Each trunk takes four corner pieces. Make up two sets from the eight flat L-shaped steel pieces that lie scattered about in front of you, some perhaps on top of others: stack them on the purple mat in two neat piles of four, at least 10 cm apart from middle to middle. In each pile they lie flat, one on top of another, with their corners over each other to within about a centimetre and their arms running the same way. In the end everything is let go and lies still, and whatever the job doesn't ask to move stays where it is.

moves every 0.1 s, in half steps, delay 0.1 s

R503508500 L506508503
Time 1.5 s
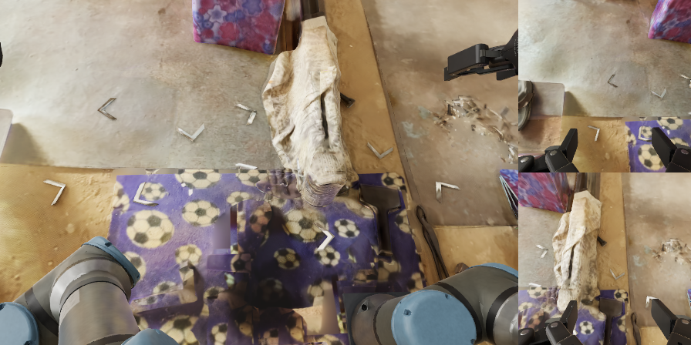C563 R596602350498589546600498507087 L395601343500588548600499503088

R508516500497500500500 L511516506497500500500
R518536500492500500500 L530538516492500500500
R527550500486500499500 L541554522486500499500
R540576499479502500500 L565582533482500500500
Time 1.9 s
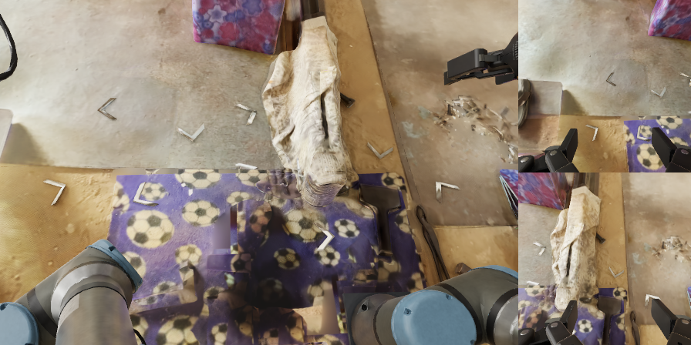C563 R599609350499592540600498507087 L400608346500590543600499503088

R550592501476502500500 L577596541479500500500
R559610500473502500500 L591610547476500500500
R562616500472502499500 L594612550475498499500
R564622499470502500500 L595616549475498499500
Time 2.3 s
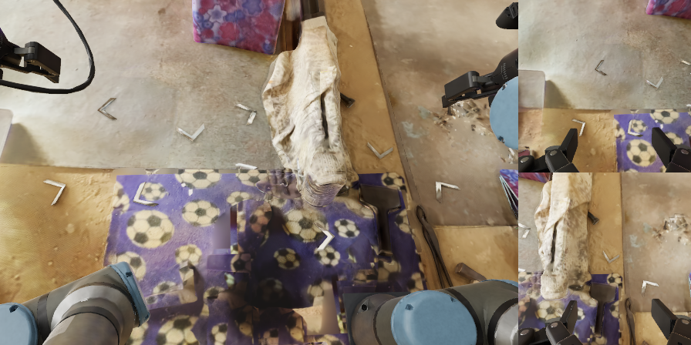C563 R609626350499597526600499506087 L414625353500595531600499504088

R564622499470502500500 L594618547475500499500
R557616500470502500500 L584618543476500500500
R551610500473502500500 L577616541476500500500
R535590500477502499500 L559598533480500502500
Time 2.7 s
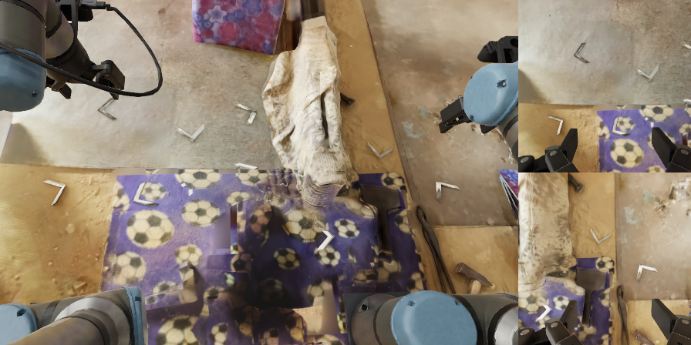C563 R620649350500600506600500504087 L432649362500599514600499504088

R528576499483500499500 L547584525484500501500
R516550499489500499500 L528556516490500501500
R511536498493500501500 L518538511492500500500
R503514500 L507516505
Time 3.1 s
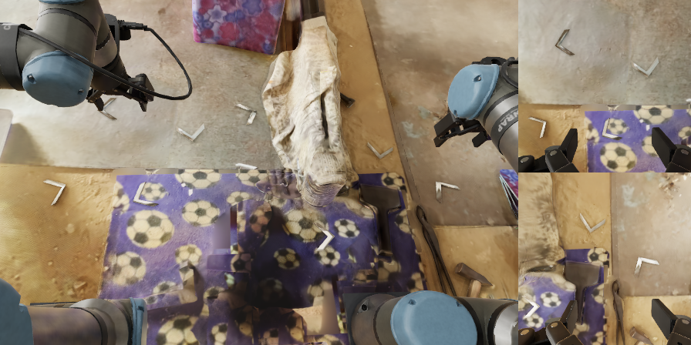C563 R623658350500600499600500504087 L437659365500600507600500504088

R500506500 L501508501
hold
hold
R498506504500508500495 L503506503501492499495
R495510507500516500495 L507510505503486500495
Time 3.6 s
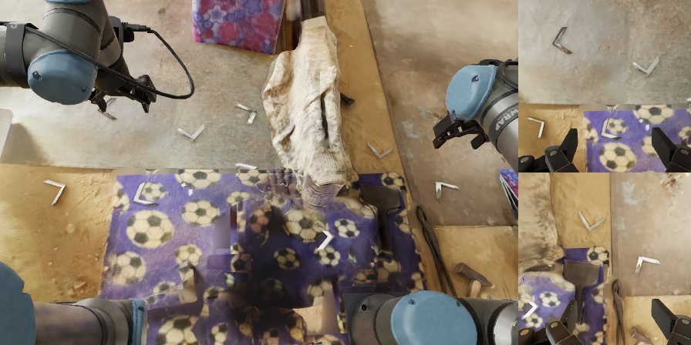C563 R623659350500600498600500503087 L437660365500600507600500505088

R491526517499536499490 L516524512501466499490
R485538522499550499494 L523534517500452500494
R480556534499576499489 L534550526500428497489
R477566540500590500494 L539554532503414497494
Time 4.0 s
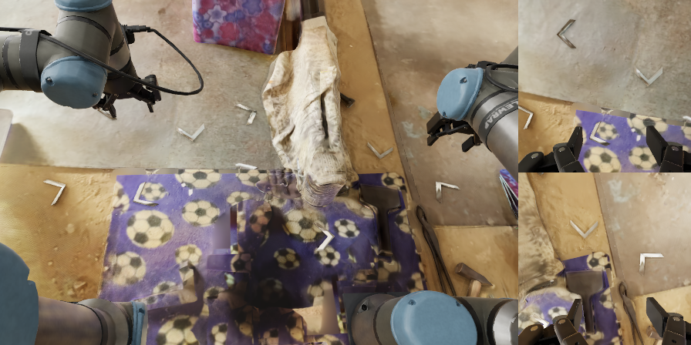C563 R621665354500600498596499473077 L441666368498600507594499533077

R472574547500604500489 L548564538503400497489
R471576548499606499494 L550568541503396497495
R470576551499608499489 L553570541502392496490
R470576551500608497494 L553570541502392493495
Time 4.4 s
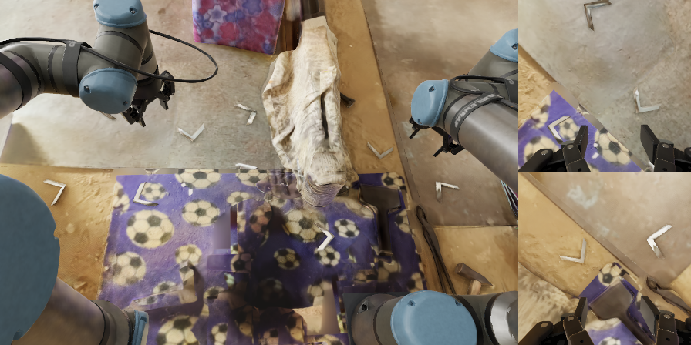C563 R616678363500600498558498419066 L450678375496600507554496584066

R469578549501608499489 L552570539502392493489
R471578548500608497494 L552572539502392493494
R474580545500608497489 L550574538499392493489
R474580545500608497494 L550576538499392490495
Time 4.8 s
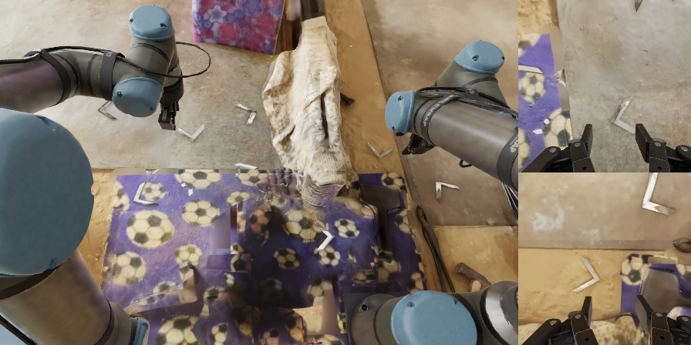C563 R611693372500600498492499400055 L460691382496600505487495599055

R475580544501604499490 L546574534499398490490
R477580540501602499494 L541572530500402492495
R483566532500586497495 L531562523499418493495
R487556525500572497500 L525554518499432493500
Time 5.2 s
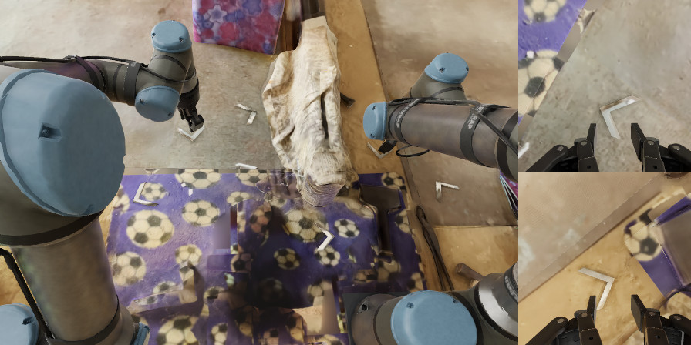C563 R606708380501600499430500429044 L467705388500600503428498569045

R492536515501546499500 L515536511499458496500
R495526510501530499500 L510524508500472497500
R498510504501512499500 L504510504500488500500
R500506500 L503504503
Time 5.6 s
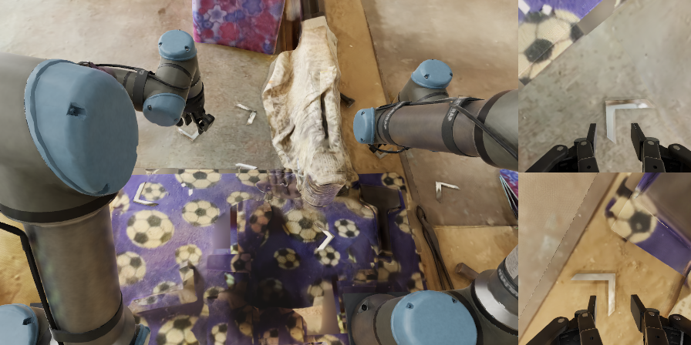C563 R605712381501600499418501443044 L469709389501600503417499556045

hold
hold
hold
R500510500500500500488 L503514500500500500490
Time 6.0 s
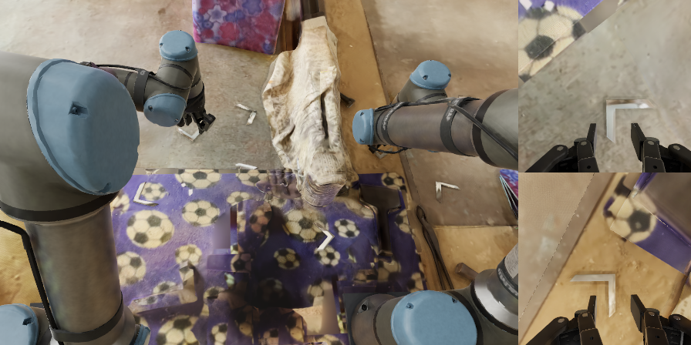C563 R605712381502600500418501443044 L469709389501600503417499556045

R500520500503500500488 L503526500503500500490
R501526499503500500477 L503534500503498500480
R501526499501500499487 L503532497501498501490
R501518499500500500489 L501524499501500501490
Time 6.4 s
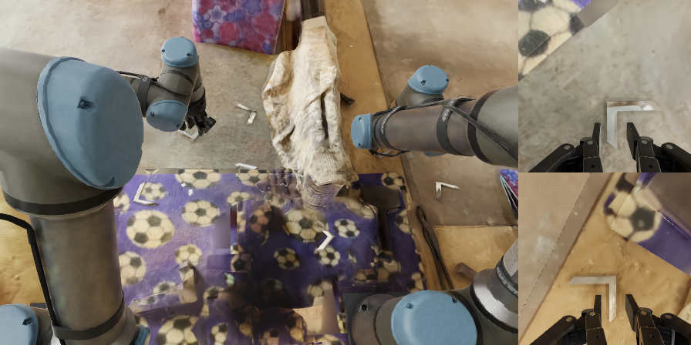C563 R605716381502600501418502443021 L470715390501600504417498555025

R500514500 L500516497
R500506500 L499508499
R500506500 L500506497
R500502500500500500494 L499504499499500501494
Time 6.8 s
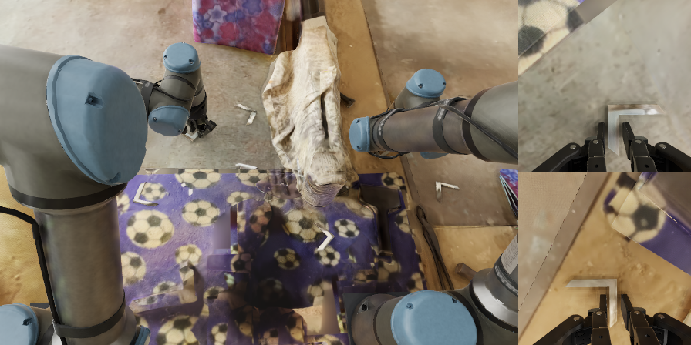C563 R605718381502600501418502443021 L470716389500600505417498555025

R500502500500500500494 L500502500500500500494
R501500499500500500488 L500502500499500499488
R501500499500500500493 L500500500500500500494
R501500499500500500486 L499502499499500501482
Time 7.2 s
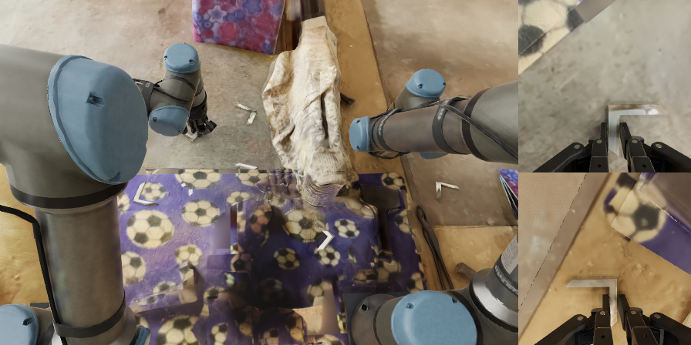C563 R605718381502600501418502443009 L470716389501600504417498555013

R500500500500500500491 L500502497499500501488
R500488500500500500492 L501488499500500500488
R500474500500500500492 L500474500500500500488
R501476501 L500476500
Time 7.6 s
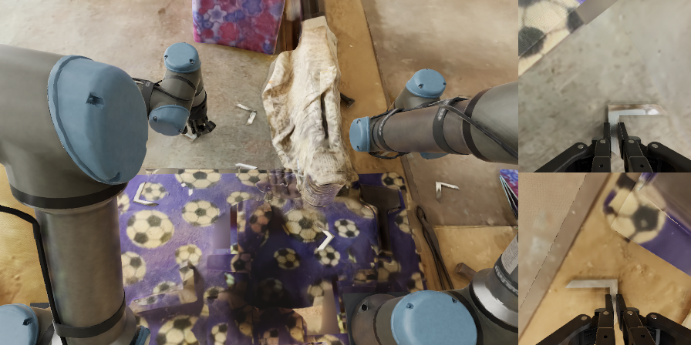C563 R606716381502600501418502443008 L470715389500600504417498556012

R500488503 L500486500
L501496501
L501496501
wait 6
R500488497500496500492 L500494500
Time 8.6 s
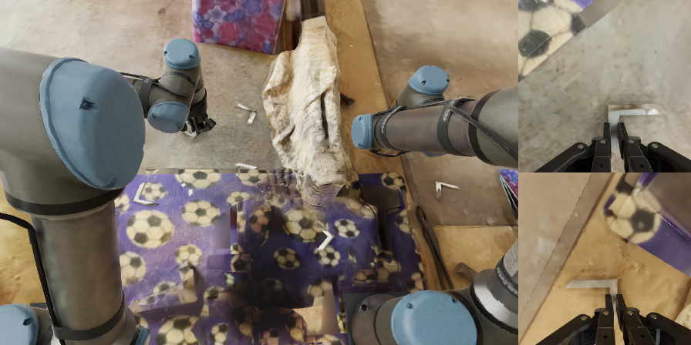C563 R606715381502600501418502443008 L470713389500600504417498556012

R502478493500494500492 L499488499
R505462466500478500492 L492478485500510500490
R506454441499466499492 L486474475499520501490
R504442402499446499492 L474474451497534503490
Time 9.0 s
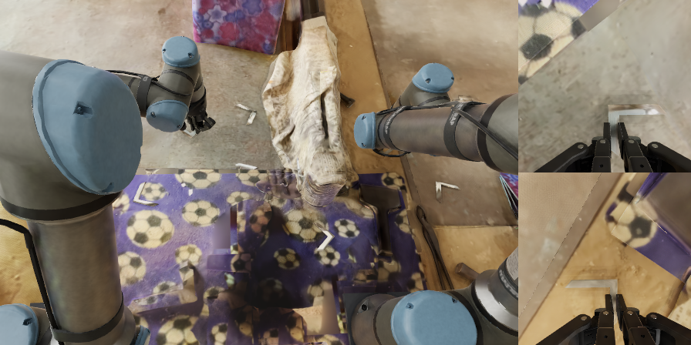C563 R606709376502600501425502433008 L469710387500600504420497560012

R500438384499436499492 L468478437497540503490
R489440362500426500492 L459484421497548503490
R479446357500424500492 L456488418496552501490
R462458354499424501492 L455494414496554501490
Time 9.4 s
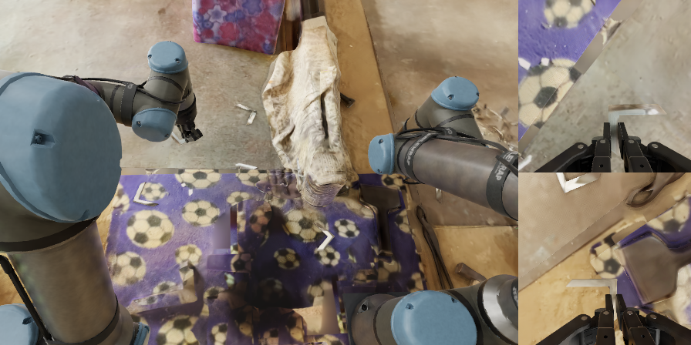C563 R604697350501600502467502406001 L461706372499600502444498583012

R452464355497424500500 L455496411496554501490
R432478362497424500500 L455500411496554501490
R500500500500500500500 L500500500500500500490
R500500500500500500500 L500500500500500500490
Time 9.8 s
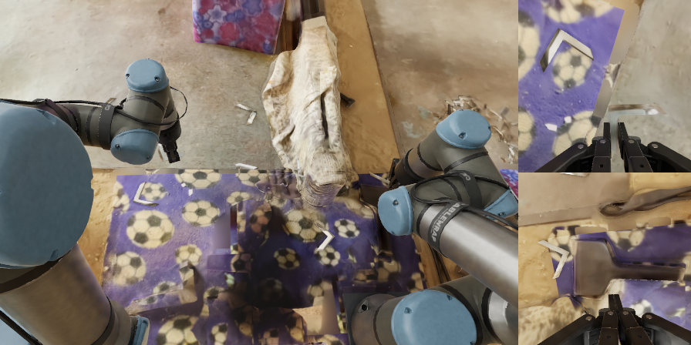C563 R595693332501600502500502400001 L455705361499600501465499594012

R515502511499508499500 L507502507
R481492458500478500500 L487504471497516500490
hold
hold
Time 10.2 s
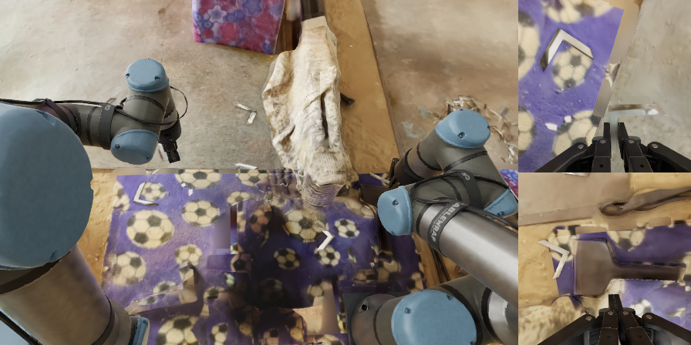C563 R597693334501600501496501400001 L456705362499600501464499593012

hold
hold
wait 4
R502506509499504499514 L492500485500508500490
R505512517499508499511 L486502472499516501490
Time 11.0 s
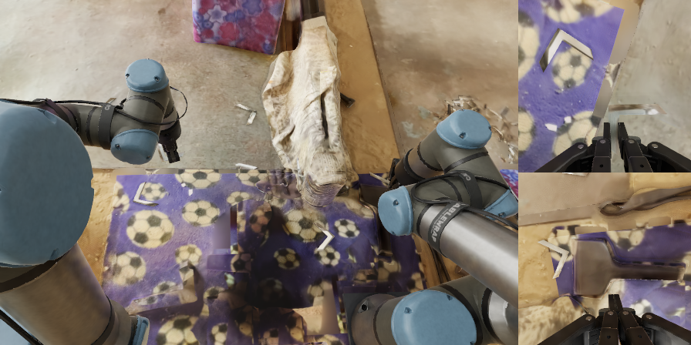C563 R597693333501600501496501400001 L456706362499600500464499593012

R511526542497520500522 L465502434497538503490
R514536560497528500511 L452502408496556504490
R520552585493542498522 L441504389494568503490
R522558599493548498513 L443506392493568501490
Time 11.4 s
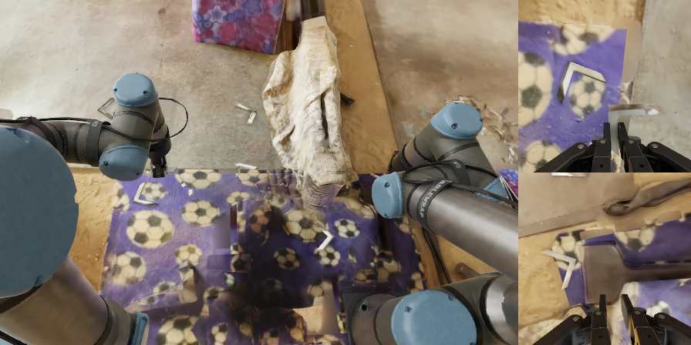C563 R600700343501600498480499402023 L448707347497600498495502600012

R522560593494546497511 L456508418494550500490
R517556576494538497500 L472508445497534500490
R512542546497526497500 L488506478499514501490
R508530530499518499500 L495502491501506501490
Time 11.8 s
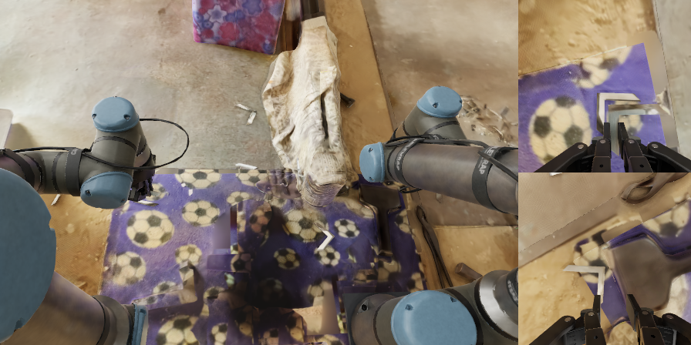C563 R603710357502600494455495411034 L442708335497600496520505598012

R502514511499508499500
R501506507
hold
hold
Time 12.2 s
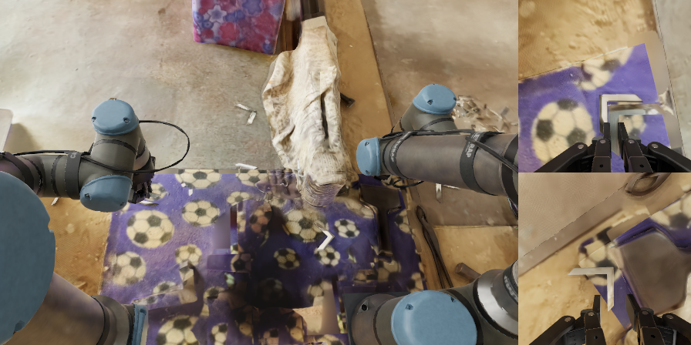C563 R603712359502600493452495412034 L442708335496600496520504598012

hold
R500512503500500500493 L496506493499500499490
R500522503501498501493 L491514487497500497490
R499530501501498501486 L488522484
R499528499500498500493 L487526482497502497490
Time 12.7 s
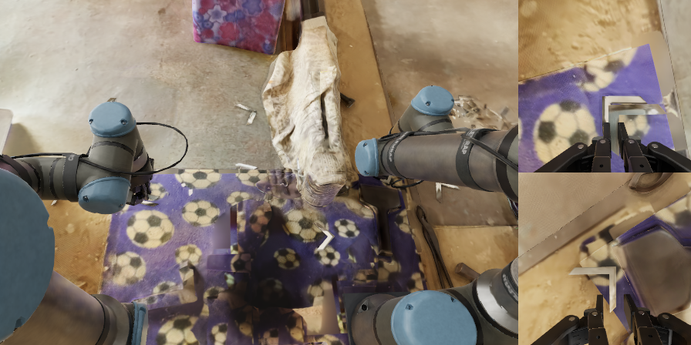C563 R603715359502600494453496412027 L441710334497600495520505598012

R500520497500500500493 L491524487
R500514500 L493520493
R501508499 L499514499
R499506499 L499508499
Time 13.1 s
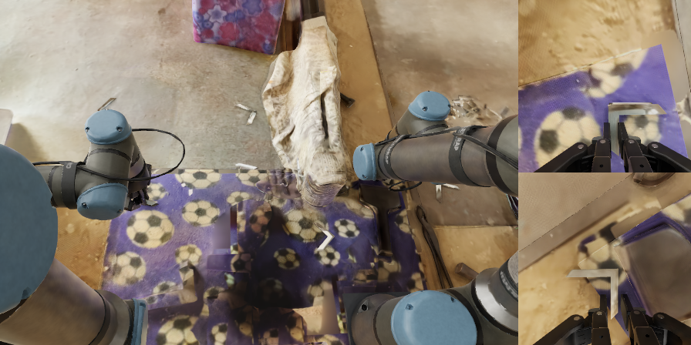C563 R603718359502600494453496412020 L439714332498600495521505598012

R500502497499500499494 L501504499499500499532
R500502497499500499494 L501502499499500499532
R500502497499500499488 L501502499499500499532
R500502497500500500494 L499502501500500500522
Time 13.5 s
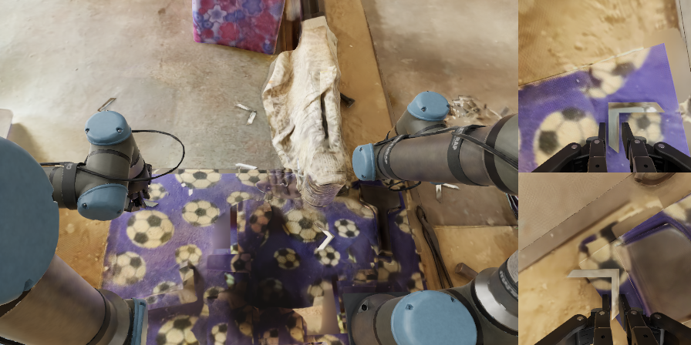C563 R603718360503600494453496412012 L440714332499600494521506598040

R500502497500500500486 L499500501500500500510
R500502497499500501491
R499486496499500501492
R500474497499500501492
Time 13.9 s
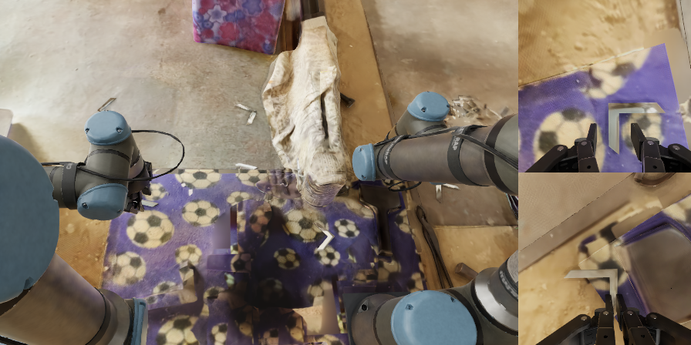C563 R603717359502600493453495412008 L440714332499600494521506598045

R500476500
R500490503
hold
hold
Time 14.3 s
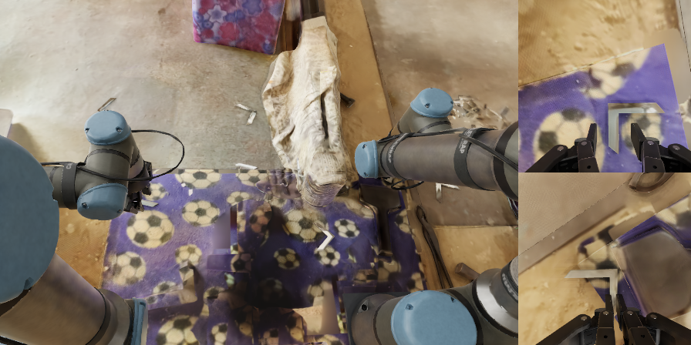C563 R603714359502600493453495412008 L439714332499600494521506598045

R500488497501498499492 L500488500
R503478492500494500492 L500474500
R508458464500480500492 L470464503500528500500
R512446441499468501492 L437462505499556499500
R508430404500452503492 L395476509500588497500
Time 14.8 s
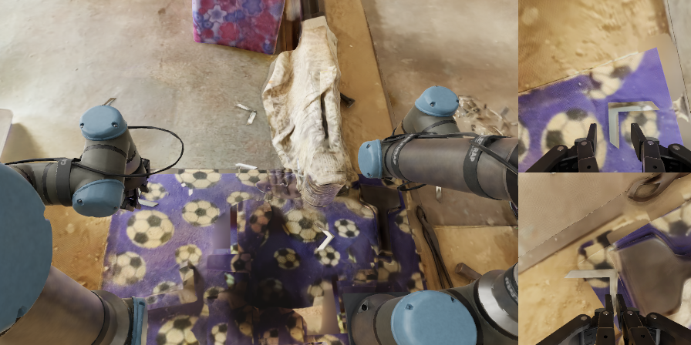C563 R604708354502600494462495407008 L435709332498600494536506593045

R503428381500444503492 L376488509502598496500
R482434363498438504492 L367504507502604496500
R482464414500462503492 L412504504501568499500
R469470412500460503492 L411508505501570499500
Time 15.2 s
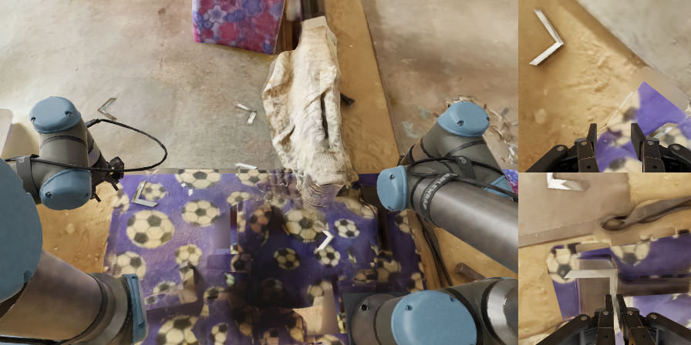C563 R603696333502600494496494400008 L413707334497600497582504557045

R442484406500454503492 L402512505503578497500
R445486421500460503492 L412512504500570497500
R430500431500460503492 L413514503500570497500
R410514436500454503492 L416516506503568497500
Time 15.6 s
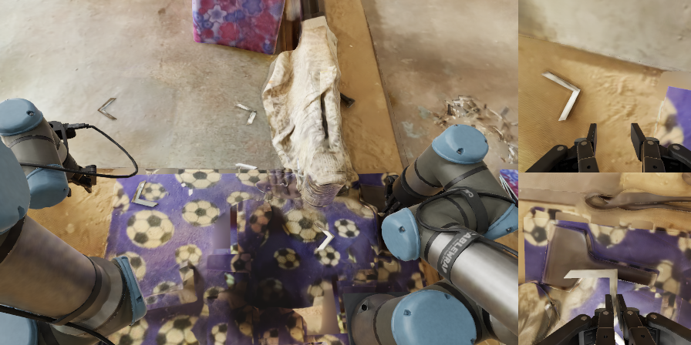C563 R594694320502600494518494402008 L398709335498600499598502520045

R368528425501436504492 L395518506504582496500
R361546450501438504492 L432516505503556497500
R362550463501438504492 L455512503501538499500
R382550474501448504492 L483508502500516500500
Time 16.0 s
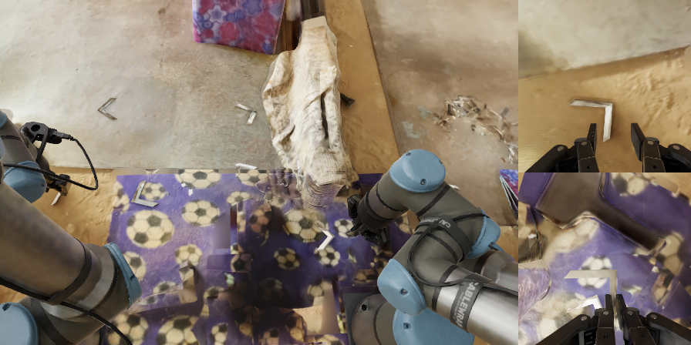C563 R569701309501600497556497417008 L383711336499600502598501479045

R401546476500456503492 L493504501500506500500
R437532481500470503492
R460522482500478500492
R486508491500492500492
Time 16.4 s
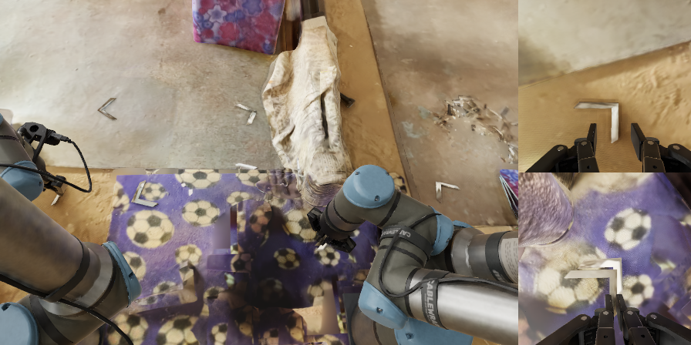C563 R555707306499600497573498432008 L382712337499600502597501476045

R496504496
hold
hold
hold
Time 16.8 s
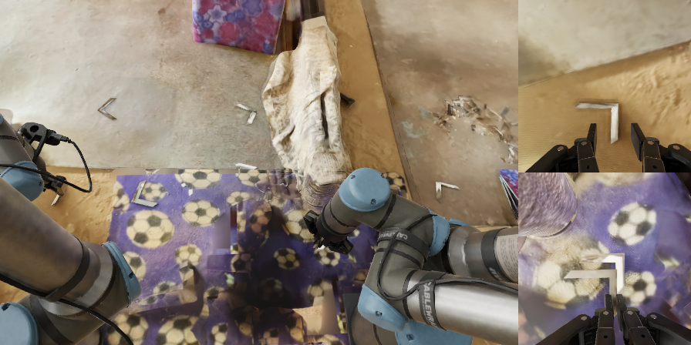C563 R554707305500600497574498433008 L382712337499600502597501476045

hold
R508510500 L501510499499502499489
R517518501 L503520500497502500489
R524526500 L503528500499502501477
R524528500 L501526499499502501488
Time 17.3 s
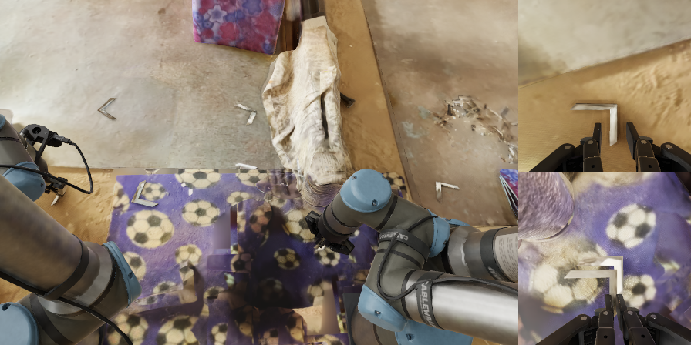C563 R556710305500600497574498433008 L382715337499600501597501475033

R518526500497500500492 L500518497500500500489
R513524499 L500512500
R506514500 L499506501
R504510499 L500504500
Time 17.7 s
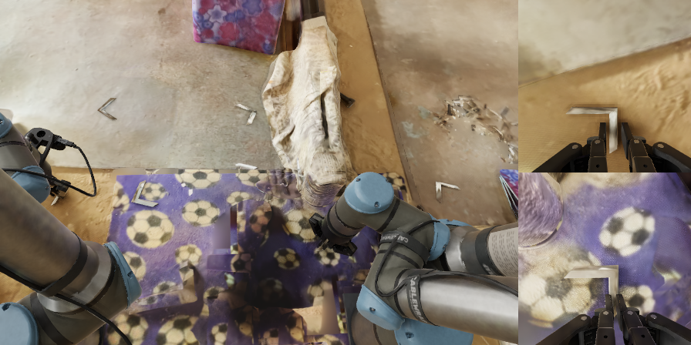C563 R559714305500600496574497433008 L383718336499600501597501475022

R503502500500500500536 L500500500500500500494
R501502499500500500536 L500500500500502500494
R500500500500500500536 L500500500500500500488
R500500500500500500525 L500500500500500500494
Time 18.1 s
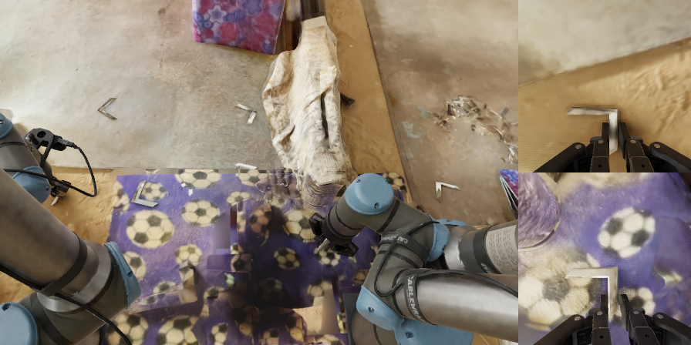C563 R559714305500600496574497433031 L383718336499600501597501475016

R500500500500500500513 L500500500500500500485
L500500500500502500491
L500488500500500500491
L499474501500500500492
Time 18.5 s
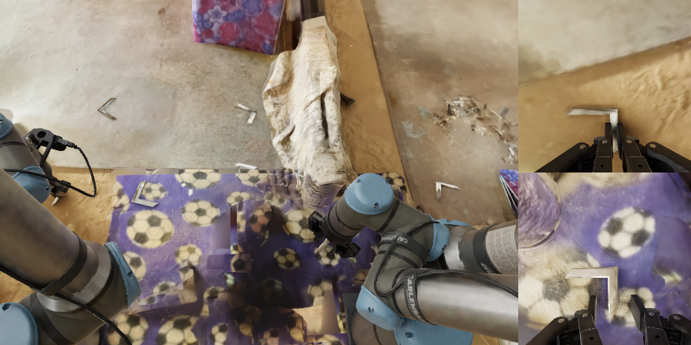C563 R559714305500600496574497433044 L383717336500600501597501475009

L499476501
L497488503
hold
hold
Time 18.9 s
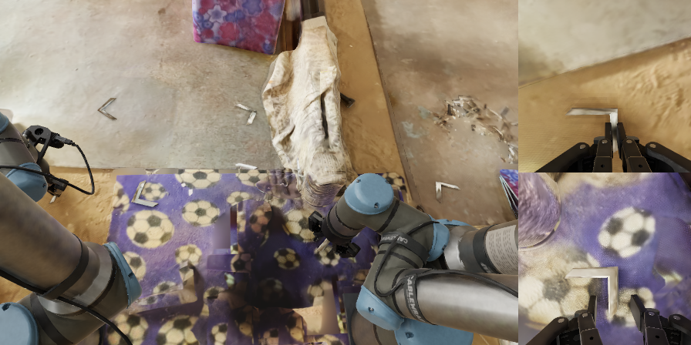C563 R559714305500600496574497433044 L383715336499600501597501475009

R501488501 L501490501500494500492
R503474500500498500500 L503484500499490501492
R532456517500476500500 L511476501499468501492
R562450533500454500500 L518474502500452503492
R598456552500434503500 L534472505500424503492
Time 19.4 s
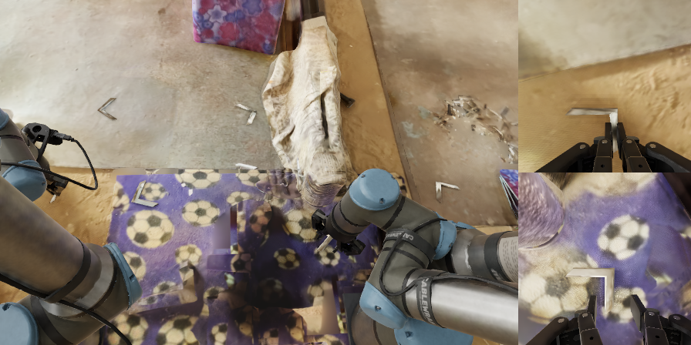C563 R566707309501600495585497447044 L385711336499600500600501497009

R572474538501454501500 L524482503500448503492
R583480544500448500500 L532482503499436501492
R552486528500466500500 L518490502500464500492
R586486544499448501500 L535486503500432500492
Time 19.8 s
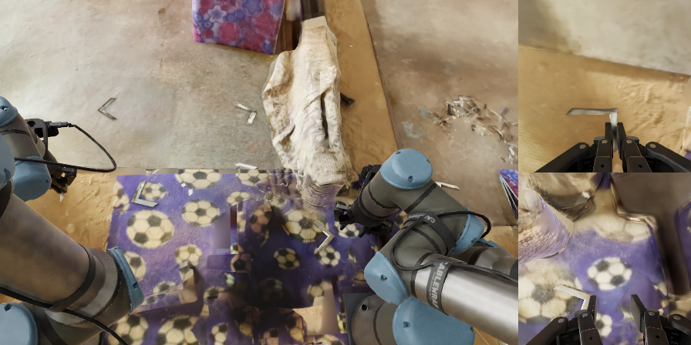C563 R580703316501600495597498475044 L390708337498600499595502533009

R557496527499466501500 L521494503501460501492
R590492546500446500500 L540488502500430503492
R555496528500466500500 L521492503499462501492
R591496547501444501500 L540492502499432501492
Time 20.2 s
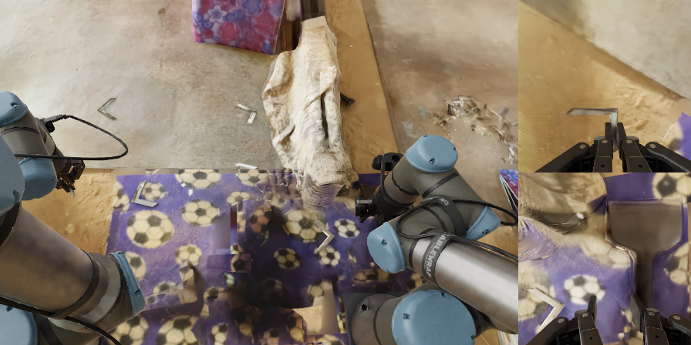C563 R592702322502600496600498501044 L396707337498600498579503561009

R605500554500434503500 L545494505500420503492
R644504573500412503500 L563492505501390504492
R644508573500412503500 L563492505500392506492
R644514573500412503500 L563496505498392504492
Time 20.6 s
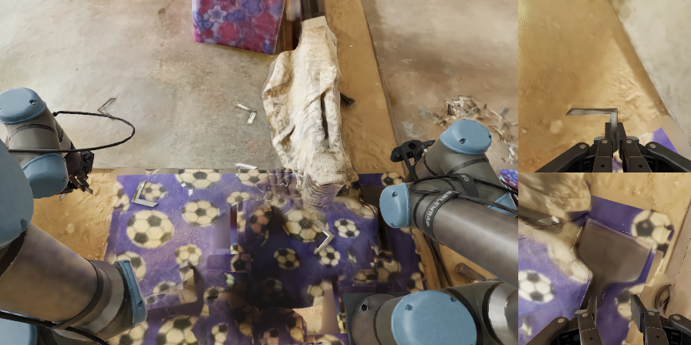C563 R613703333502600496589500546044 L405706338497600496533504594009

R642516571500414503500 L563498505498392504492
R639522571501414501500 L562502503501392504492
R638526569503414503500 L563504505503392506492
R623526562501424504500 L563508505501392507492
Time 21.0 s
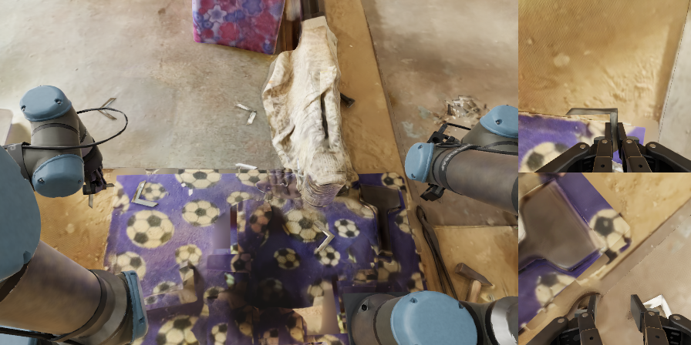C563 R639707346502600498551501586044 L417706339498600495465504593009

R608524554500434503500 L564510502500392506492
R573516536499456501500 L561512505500396506492
R548512524500470500500 L558514504503398506492
R522504510500488500500 L548518505503414506492
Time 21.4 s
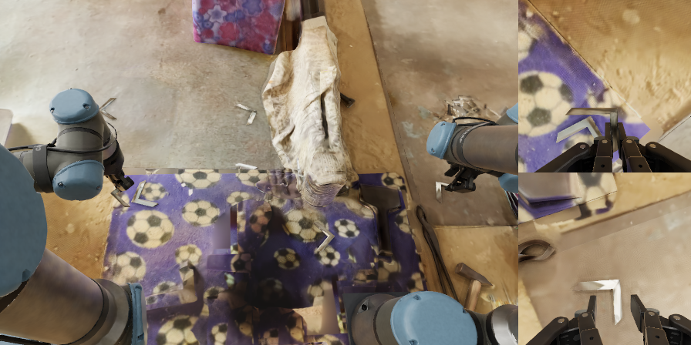C563 R655710354501600498520501598044 L429708339498600494410501544009

R510502505 L538518503501428504492
L524520500500460503492
L517518501499480501492
L508518500
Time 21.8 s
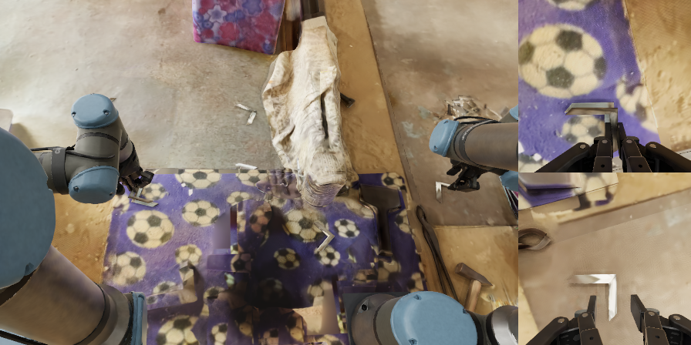C563 R655710354501600499518501598044 L434711339498600493402499521009

L504516499
L501510501
L500506500
L500504500500500500536
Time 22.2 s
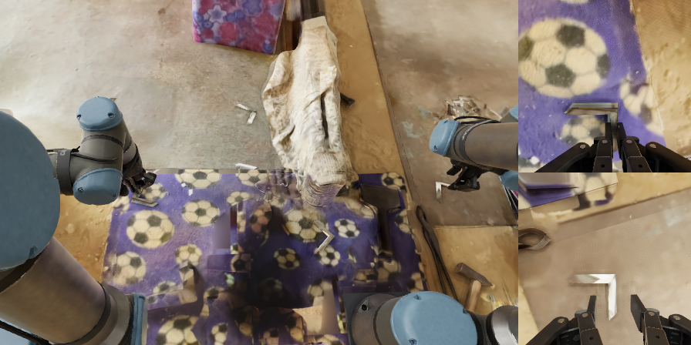C563 R655710354501600499518501598044 L434713340498600493402499520009

L500502500500500500536
L500500500500500500536
L500500497500500500524
L500500497500500500512
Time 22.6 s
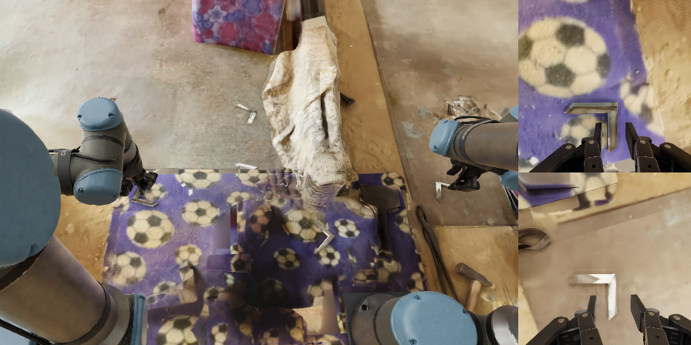C563 R655710354501600499518501598044 L434713339498600493402499520044

hold
hold
hold
L499486501
L499474501
